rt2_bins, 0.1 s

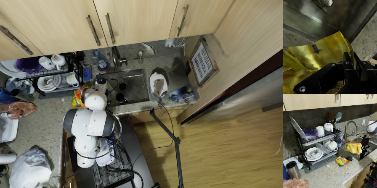R 364 -125 260, -1 28 -96, -97 -22 -5, 9. Camera -156 -297 1464, 34 -15 -93, -40 -92 0

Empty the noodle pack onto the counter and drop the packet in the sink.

0 128 122 127 127 128 124 254
